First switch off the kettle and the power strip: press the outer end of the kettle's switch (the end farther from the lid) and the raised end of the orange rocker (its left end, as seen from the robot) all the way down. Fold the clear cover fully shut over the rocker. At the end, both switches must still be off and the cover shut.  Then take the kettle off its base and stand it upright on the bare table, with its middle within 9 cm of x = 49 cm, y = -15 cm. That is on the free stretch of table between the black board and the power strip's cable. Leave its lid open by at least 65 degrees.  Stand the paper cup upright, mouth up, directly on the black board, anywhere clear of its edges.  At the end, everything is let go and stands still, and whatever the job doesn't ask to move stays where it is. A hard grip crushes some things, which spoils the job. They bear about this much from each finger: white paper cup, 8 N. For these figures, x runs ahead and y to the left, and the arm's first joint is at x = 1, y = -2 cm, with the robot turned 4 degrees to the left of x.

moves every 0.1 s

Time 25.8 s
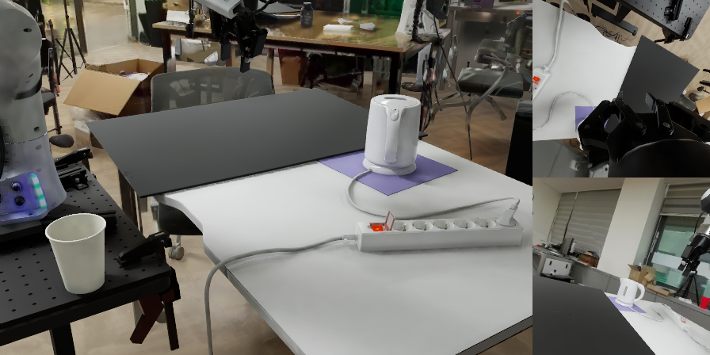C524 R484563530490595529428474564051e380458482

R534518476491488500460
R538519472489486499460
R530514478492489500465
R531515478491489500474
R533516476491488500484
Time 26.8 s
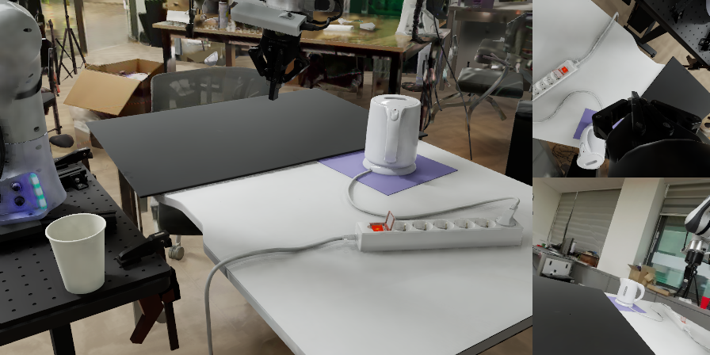C524 R504576515488599507413486547000e402460497

R531514476492490500500
R533516475492490500500
R535517473491488499500
R540519469490487499500
R533514476492490499500
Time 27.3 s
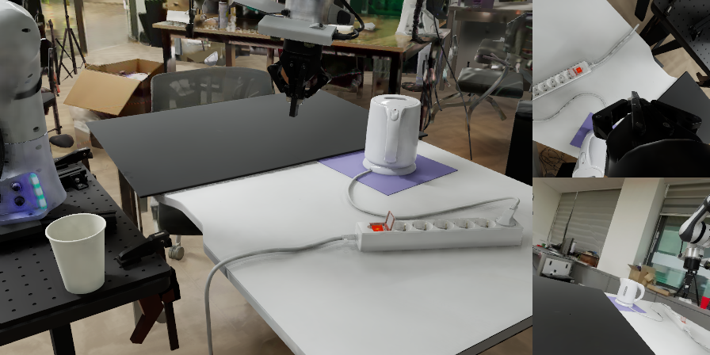C524 R512582508488599497408490537000e412464503

R534516475491489499500
R537517474491488499500
R541519470490486499500
R533515476492490499500
R534517475491489499500
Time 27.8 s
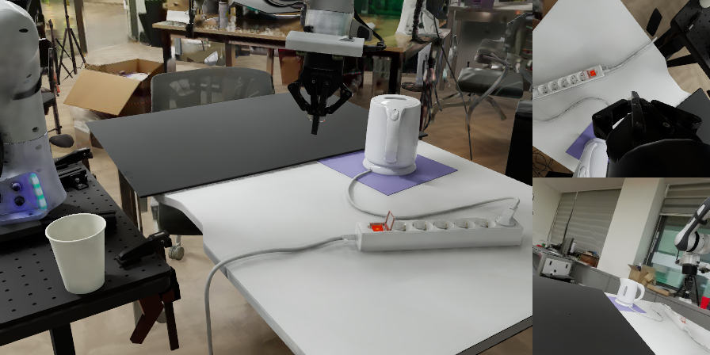C524 R524589500490598484403494525000e422470509

R536518474490487499500
R538518474490486499500
R540522472489485499500
R541525471489485499500
R537523474490487499500
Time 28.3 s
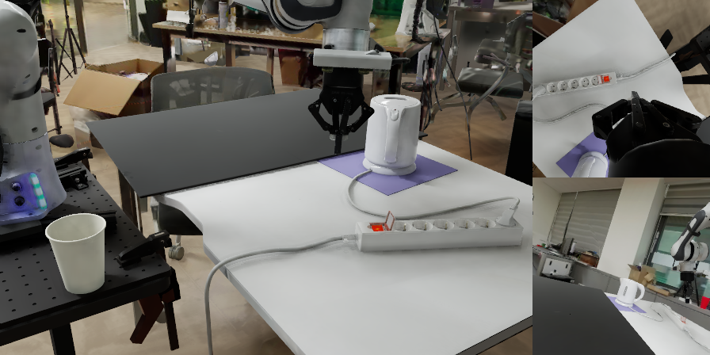C524 R534597492494596472401497510000e431478513

R536526475492489499500
R537528475493491499500
R536528475495492499500
R530522480496494499500
R527521484497494500500
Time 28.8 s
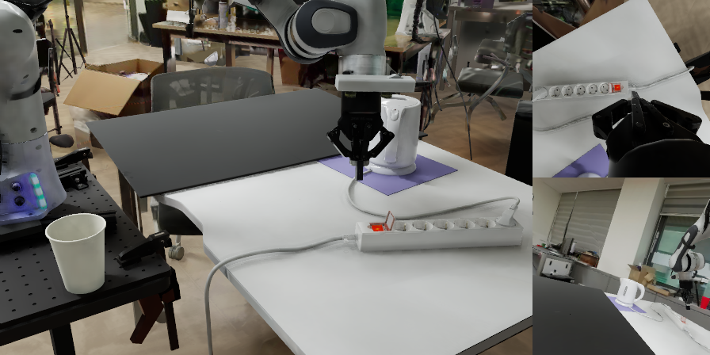C524 R544607484498593464400498501000e440487515

R524519488497495500500
R522517491498495499500
R520516492498495499500
R517514493498495499500
R515511494499496499500
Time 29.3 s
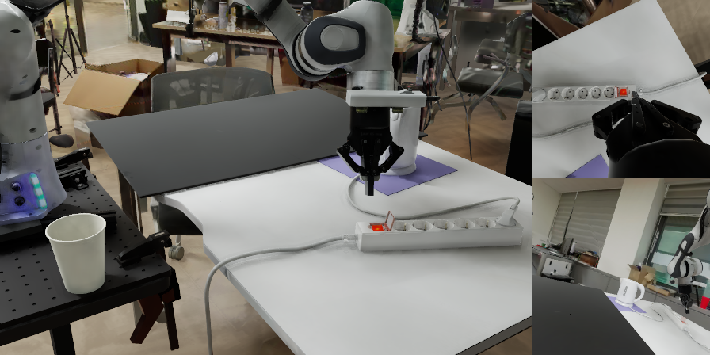C524 R548613481499592461400498498000e444493515

R514509495499496499500
R513508495499497500500
R513508495499497500500
R512508495500497500500
R511506496500497500500
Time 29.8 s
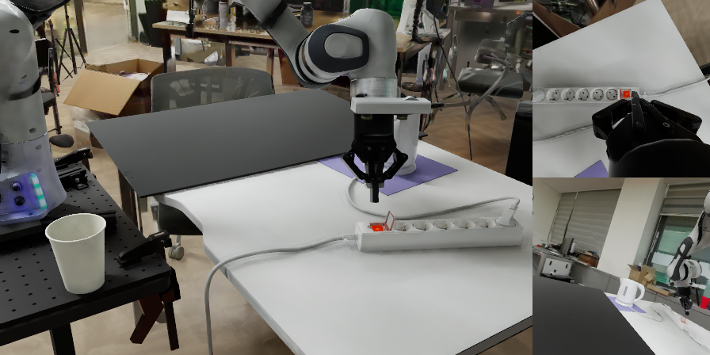C524 R550616479500591459400498496000e446496516

R509504497
R508502498
R507501499
R507501499
R507501499
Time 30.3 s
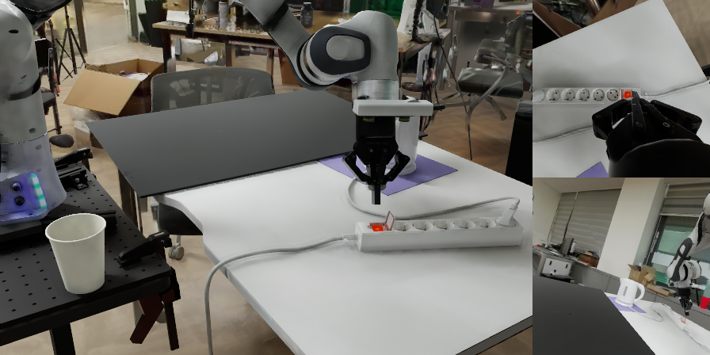C524 R551616479500591459400498495000e447497515

R506501499
R504501499
hold
hold
hold
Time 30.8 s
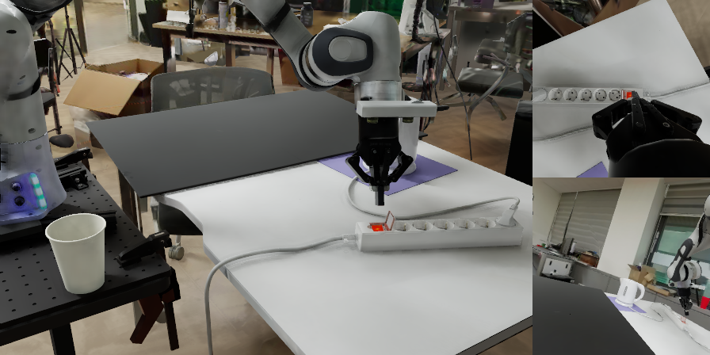C524 R553616479501592460400499494000e448498514

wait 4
R501508500
R503517500
R503524500
R503527500
R503521499
R503517500
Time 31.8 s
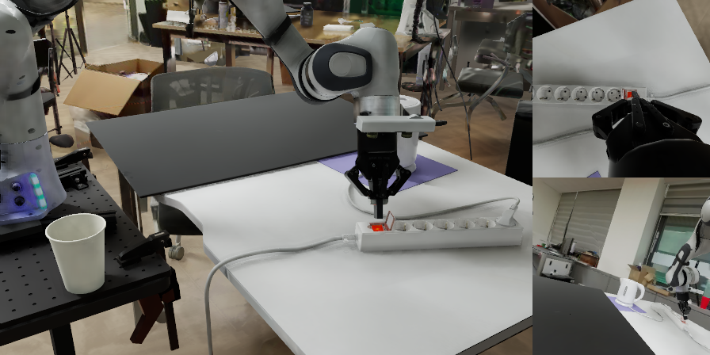C524 R553623479501591459400498492000e450502515

R503514501
R503510502
R502509502
R502509502
R501510502501502498500
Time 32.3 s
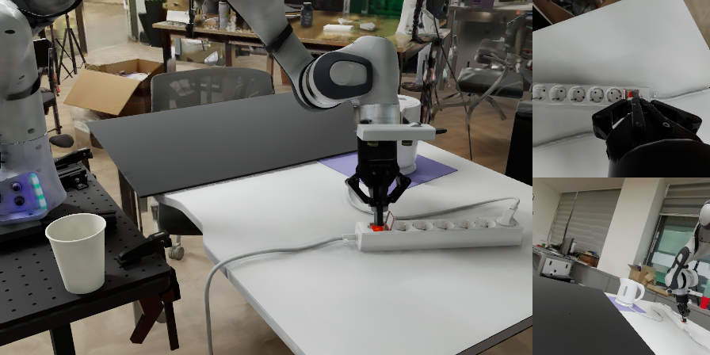C524 R553628478501591459400497491000e451505515

R501508503501502498500
R501509504501503498500
R500510505501503499500
R499510506501503499500
R499510505501503499500
R499510505501503499500
R499510505501503499500
R499510505501503499500
R499510505501503499500
R499510505501503499500
R499510505501503499500
R499510505501503499500
R499494502501503499500
R499478499501503499500
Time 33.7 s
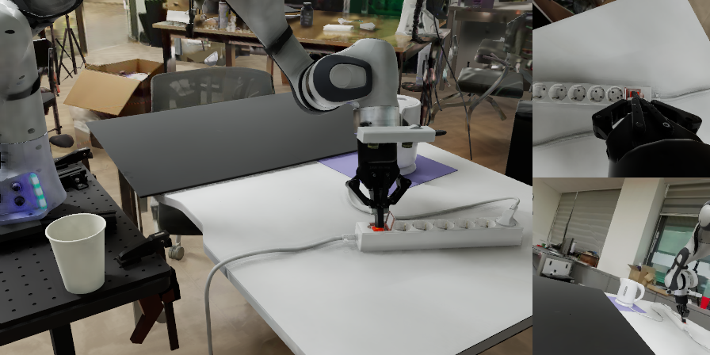C524 R554628479502591459400498490000e452505515

R503465497501503499500
R506454495501503500500
R517461496501503501500
R528473498
R522486499
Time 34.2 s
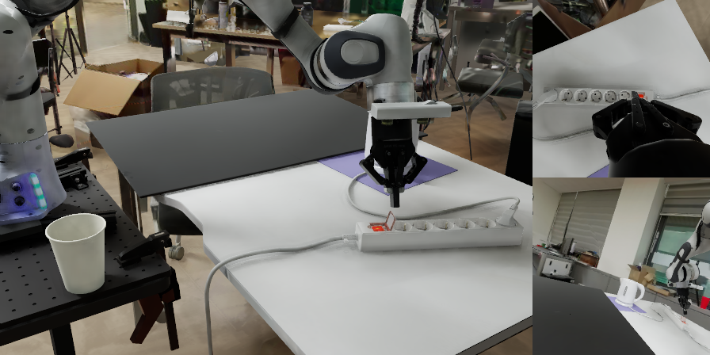C524 R561616478504591459400501492000e451503513

R519506501
R515520502
R504527502
R494527502
R483519502
